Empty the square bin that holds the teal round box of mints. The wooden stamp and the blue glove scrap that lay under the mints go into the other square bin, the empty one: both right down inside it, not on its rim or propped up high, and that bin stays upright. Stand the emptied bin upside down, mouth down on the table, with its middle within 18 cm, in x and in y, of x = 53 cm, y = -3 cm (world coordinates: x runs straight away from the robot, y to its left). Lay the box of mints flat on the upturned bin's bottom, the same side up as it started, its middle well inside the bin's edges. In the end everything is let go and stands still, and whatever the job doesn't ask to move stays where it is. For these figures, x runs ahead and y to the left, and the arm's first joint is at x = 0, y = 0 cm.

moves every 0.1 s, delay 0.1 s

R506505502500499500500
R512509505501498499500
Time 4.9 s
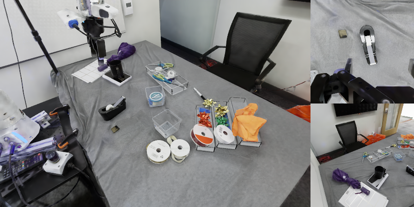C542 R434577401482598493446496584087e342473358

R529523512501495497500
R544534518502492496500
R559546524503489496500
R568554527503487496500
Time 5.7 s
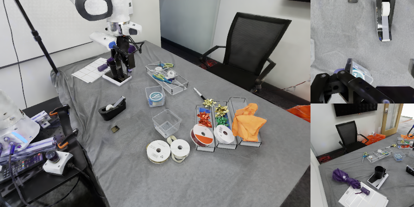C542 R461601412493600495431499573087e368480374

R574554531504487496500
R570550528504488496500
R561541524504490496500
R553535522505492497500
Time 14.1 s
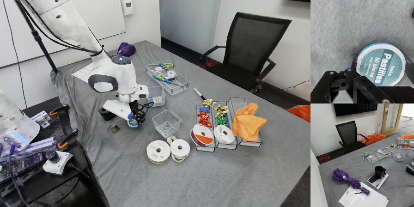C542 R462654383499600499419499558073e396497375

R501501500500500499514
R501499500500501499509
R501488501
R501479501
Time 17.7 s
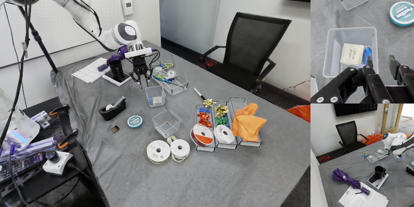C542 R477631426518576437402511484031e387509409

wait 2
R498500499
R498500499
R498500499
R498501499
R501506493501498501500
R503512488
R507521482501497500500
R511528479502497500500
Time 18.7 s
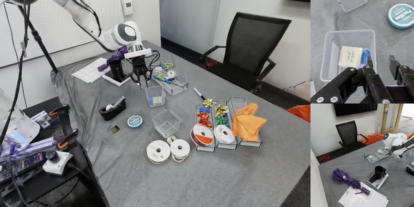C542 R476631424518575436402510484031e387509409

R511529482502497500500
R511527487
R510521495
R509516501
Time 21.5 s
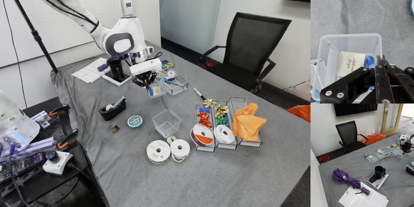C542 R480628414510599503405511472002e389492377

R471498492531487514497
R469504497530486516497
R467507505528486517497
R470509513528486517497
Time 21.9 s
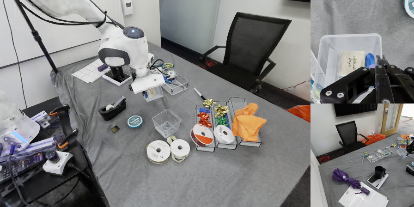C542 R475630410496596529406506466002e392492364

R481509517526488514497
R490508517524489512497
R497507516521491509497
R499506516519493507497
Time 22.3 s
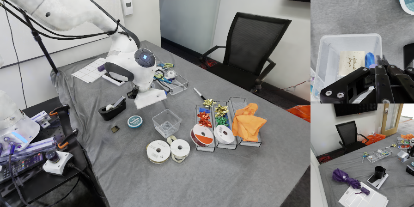C542 R469635409479586547409501459002e399498356

R500505516517494506497
R499504515516494505497
R498501515513495504497
R498499514512496503497
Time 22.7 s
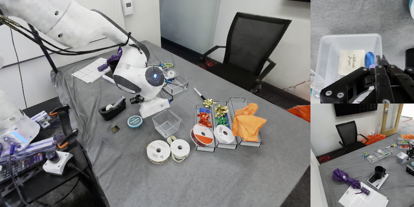C542 R470641410473579556410501455002e405506351

R502498508506497501497
R507499501502499500497
R505495501
R501494501
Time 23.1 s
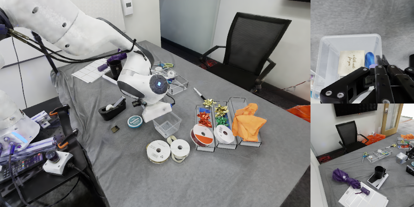C542 R472644410472577558410501456002e408510349

R497493503
R495493504501497500497
R495493505501497500497
R495493505501497500497
R495493505501497500497
R495493504
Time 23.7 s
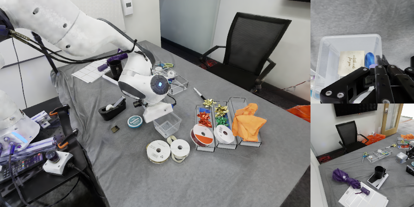C542 R473644410473577558410502456002e408511349

R496493502
R497494499
R498494498
R499496499
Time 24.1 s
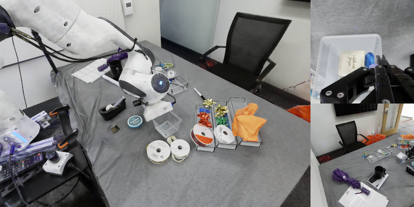C542 R472643410471576558412502453002e408510350

R499497500
R498499501
R497500501
R497501500
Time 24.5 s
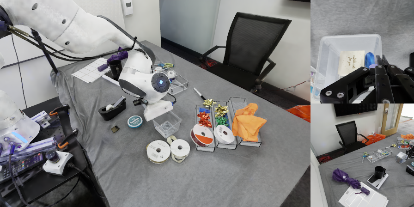C542 R473642410472576558411502454002e408510350

R497501500
hold
hold
hold
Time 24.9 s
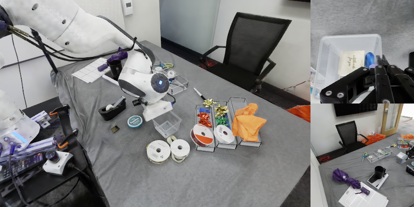C542 R472643410471576558411502454002e407510350

hold
hold
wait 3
R502501500500500500523
R502501500500500500523
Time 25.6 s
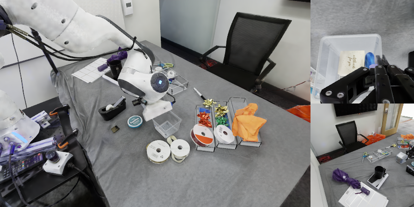C542 R472642410471576558411502454003e407509350

R502501499500500500521
R502500499500500500511
R504494495
R506488490
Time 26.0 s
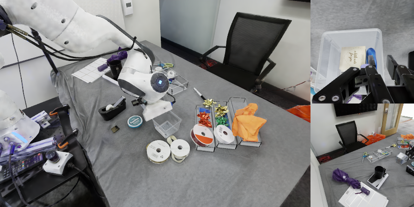C542 R472642410471576558411502454025e407509350

R509479485498500499500
R509471482496500498500
R506465484490499495500
R502462486483498493500
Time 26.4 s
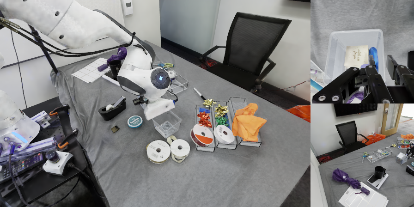C542 R476637407475578557411504454025e405506351

R496462492474498489506
R493463497467498485506
R489470511463499481521
R486476521462499480516
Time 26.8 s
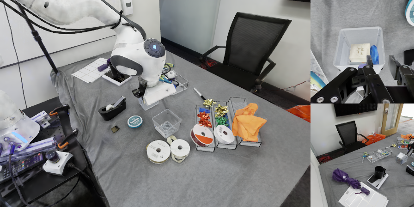C542 R478627405483591538413504452033e396496359

R485483530463499479531
R486489534464499478521
R489497536465500478529
R493503537465500477522
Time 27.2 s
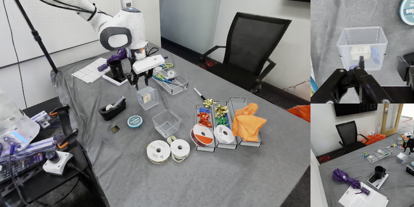C542 R474620415502600500415502447058e385488374

R496509537466500477521
R499514536466500478511
R506522530468500480511
R513529525471501480505
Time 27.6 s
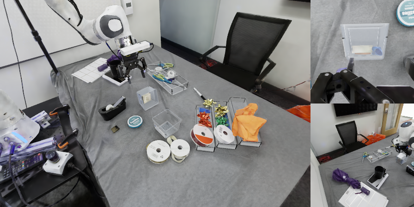C542 R467621428525590464417500444083e381490389

R519537515475501482500
R521542508478500484500
R522540504482500486500
R521535503485500488500
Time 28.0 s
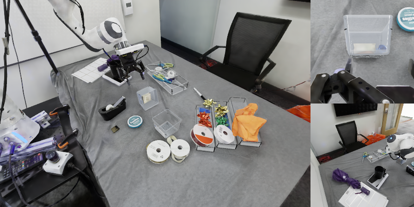C542 R467629431534577447417498444087e382498401

R519526504489500490500
R517518505492500491500
R516510505494500492500
R514506504496500493500
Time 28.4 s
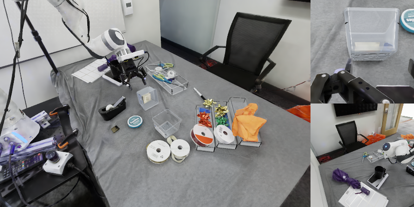C542 R468636431538570440417497444087e385505408

R513504504497499494500
R511504504497499495500
R511504503497499495500
R510504504497499495500
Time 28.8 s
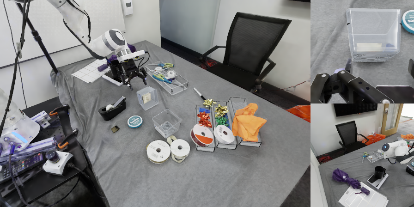C542 R470636431539569439417498444087e385507409

R508505504498500496500
R505505503499500497500
R502504502
hold
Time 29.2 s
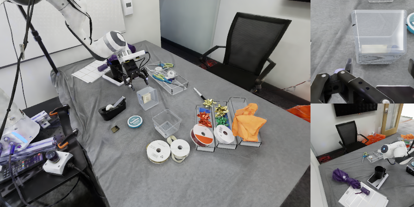C542 R472637431542566438417500444087e386509410

hold
R499498500
R498498500
R498498500
R498499499
R499499499
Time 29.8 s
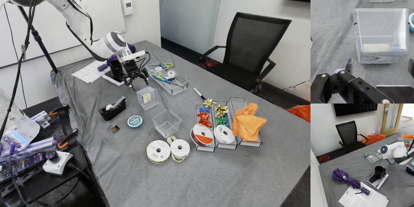C542 R472638432542566438417500444087e386510411

R499498498
R499498498
R499498498
R499500495500499501500
R499501493500498501500
R499502491500497501500
R498503490500496501500
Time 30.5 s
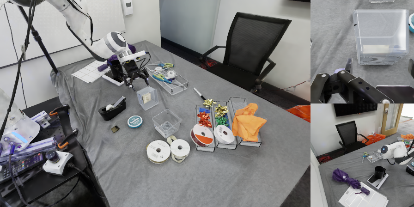C542 R472638431543565437417500444087e386510411

R497503493501496501500
R497503496502497501500
R497502499503498501500
R498502500503498501500
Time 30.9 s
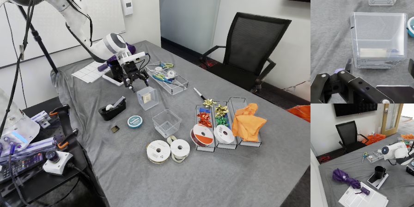C542 R472638429543564437418499442087e386509410

R498502501503498500500
R498503501503498501500
R499502500
hold
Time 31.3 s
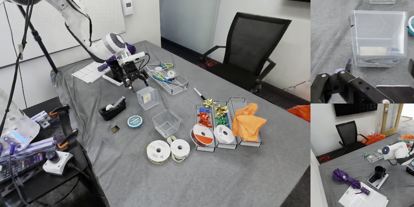C542 R472638429544565438419499441087e386509410

hold
hold
hold
hold
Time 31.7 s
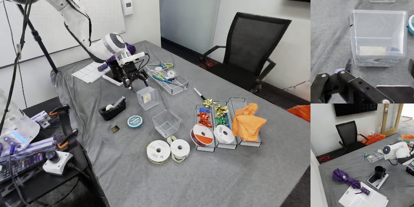C542 R472638429544566439419500441087e386508409

hold
R503504498
R505508496
R507513492
R509517490
R509519490
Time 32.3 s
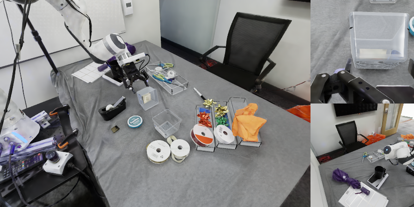C542 R473639427544566440419500441087e387508409

R508519492
R506516495
R504512499
R504509501500501499460
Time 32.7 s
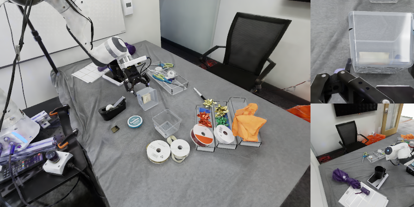C542 R474642424544566440420499441087e388509409

R503507502500501499460
R503507502500501499460
R503507502500501499460
R503507502500501499460
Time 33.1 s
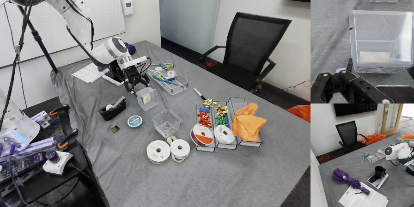C542 R474642424544566440420500441084e388509409

R503507502
R503507502
R503507502
R503507502
R503500502498500499490
R503493502497500498490
R506478498496504493490
R508463493495508489490
R513448486496514484490
R516437481497518481490
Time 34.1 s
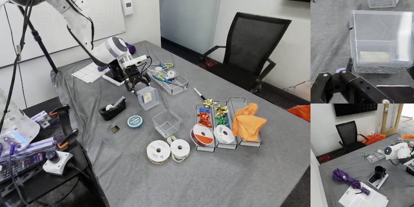C542 R476639423545563437417504445084e387509409

R518435474499521479490
R518437468500522479490
R519448461502524479490
R520457455502525480490
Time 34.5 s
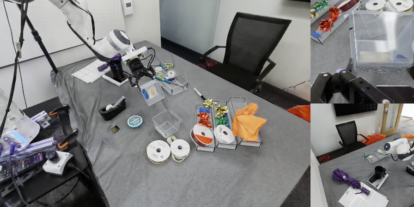C542 R484625416546553428411523461084e386508409

R521466453502525480490
R521472452502525481490
R521482455502525482490
R521490458501524483490
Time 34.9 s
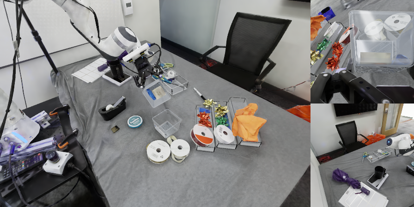C542 R493615401540546420412544481084e388508407

R521497461500523483490
R521501463500522484490
R518502469499520486490
R515501474499519487490
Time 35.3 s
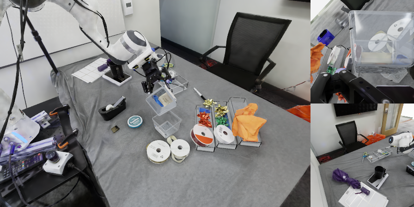C542 R500615387531540414420560499084e393513406

R510499483499515491490
R506497490500512494490
R500495497500508497490
R497494500500507499490
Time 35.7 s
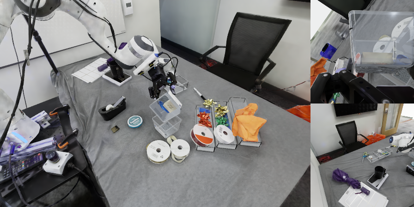C542 R505617381526537411427568507084e398520407

R494493502500506501490
R493492502500505501490
R493493501500505502490
R492493501499505502490
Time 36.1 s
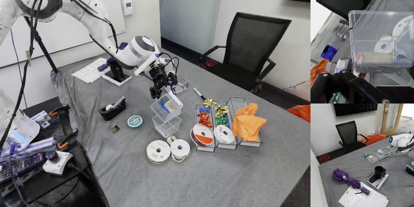C542 R506617381525537410429570509084e398521407

R494494501499503502490
R496496502
R497498502
R498499502
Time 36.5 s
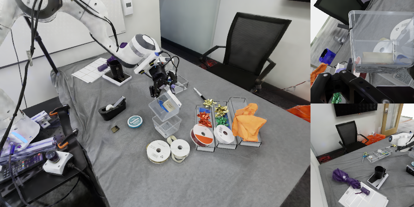C542 R504616381522537409429569511084e398521407

hold
hold
hold
hold
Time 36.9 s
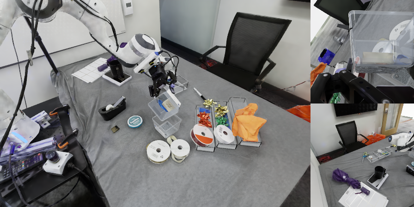C542 R504616381521537409428568511084e398521407

hold
R500503496504500498490
R499506494507500497490
R497511491513500495490
R496515488518500493490
R492514486521500492490
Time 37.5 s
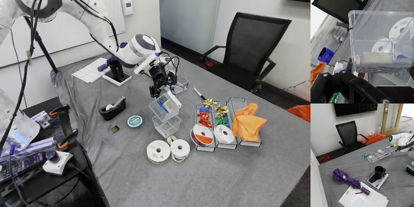C542 R505617380522540411429569513084e398520406

R489510486523500491490
R487505489523500491490
R486502493523500491490
R485499496523500492490
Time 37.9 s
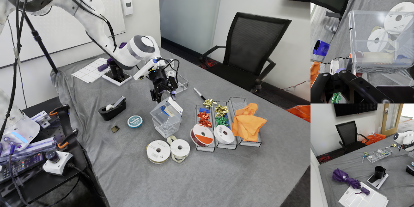C542 R506621376526554420436572528084e397513400

R485498498523499492490
R486497499524499492490
R486496500523499491490
R486495500523499491490
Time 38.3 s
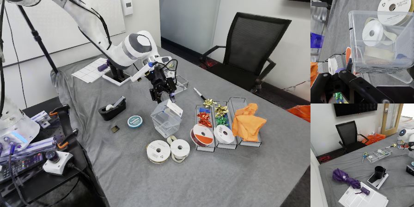C542 R506621376530565430441570540084e395506395

R486495501523499491490
R486495502523498491490
R486495502522498491490
R485495501522498492490
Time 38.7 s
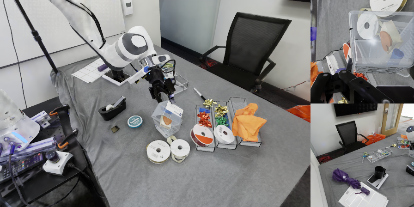C542 R506621375535575444447566553084e393499389

R484495502522499492490
R484494501522499492490
R484494501522499492490
R483494500522498492490
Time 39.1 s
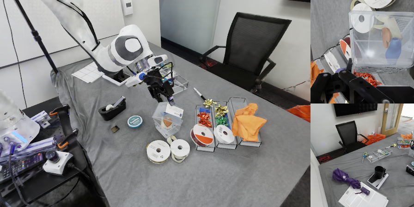C542 R506620374542581458452559565084e391495383

R482494500522498492490
R480491499522499492490
R479489499523499492490
R479479499522499493490
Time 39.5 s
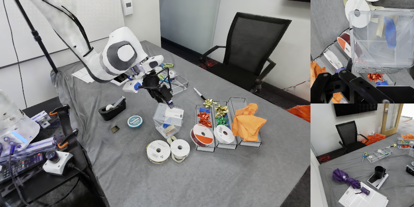C542 R506619372549583474456550575084e390492378

R478471498522499493490
R477466503518503494490
R476464508516506494490
R474472521513515495490
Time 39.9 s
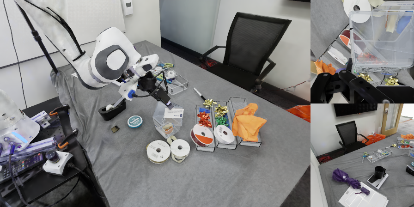C542 R505613368555582486461540583084e387489374

R472481533511521496490
R469490544509531497490
R468496549507538498490
R468499551507542496490
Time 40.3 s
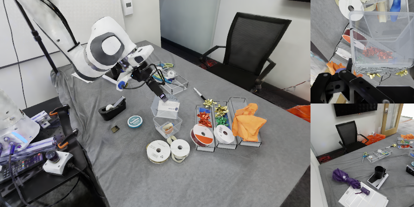C542 R501607377554580476489535593084e380486380

R470501550508545493490
R471506551509545489490
R472513552508544485490
R475522550507540483490
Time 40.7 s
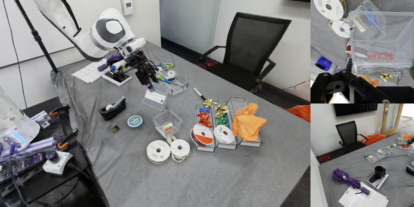C542 R492607393546578459535527590084e374487391

R478529548505536483490
R483537542504529483490
R486542536502523484490
R489545531501519484490
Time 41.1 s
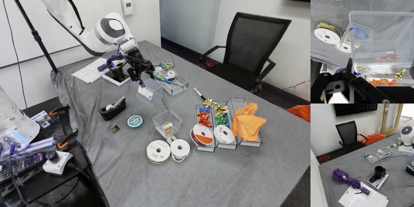C542 R485615408544573448564515575084e371494405

R489547528500517484490
R491544526500514486490
R492542524500512487490
R495537517500509491490
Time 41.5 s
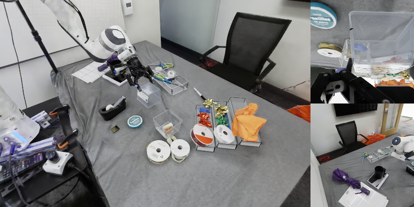C542 R481628416546567441576505565084e371505417

R497533510500506494490
R499527504501504496490
R499521501501503498490
R499517500
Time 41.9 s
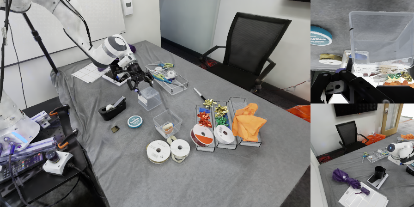C542 R481635418547563438579502562084e371512423

R498515501
R497512501
R497509501503501500490
R497508501503501500490
